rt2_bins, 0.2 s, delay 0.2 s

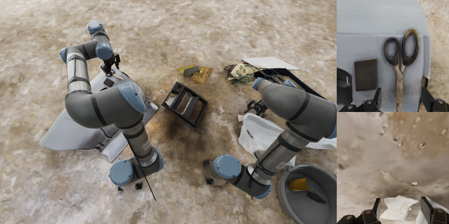R 362 -567 20, -23 53 -82, -95 -32 6, 65. L 631 348 252, 0 0 -100, 82 -57 0, 64. Camera -118 36 1047, 47 -3 -88, -6 -100 0

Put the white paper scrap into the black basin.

0 128 128 128 128 128 128 185 128 128 128 128 128 128 68
